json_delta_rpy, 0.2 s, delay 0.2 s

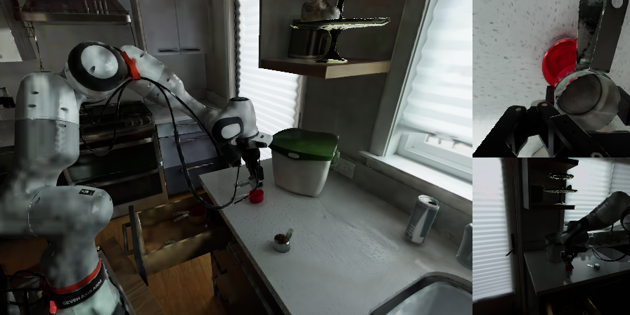R 638 -26 89, 16 -10 -98, 41 91 -2, 62. Camera 24 -582 603, 60 66 -44, 73 -68 -2

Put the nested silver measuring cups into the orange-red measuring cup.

{"arm": {"position": {"x": -4.9, "y": 0.8, "z": -7.1}, "rotation": {"roll": -0.1, "pitch": 0.0, "yaw": 0.0}, "grip": 0.25}}
